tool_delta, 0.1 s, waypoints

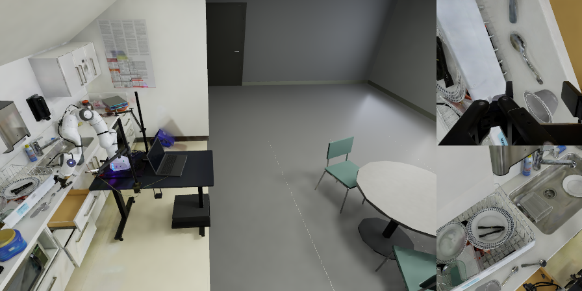R -1381 1396 1457, -62 78 6, 71 60 -37, 58. Camera 1553, 0 56 83, 100 0 0

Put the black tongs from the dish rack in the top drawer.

R498442509496502501501
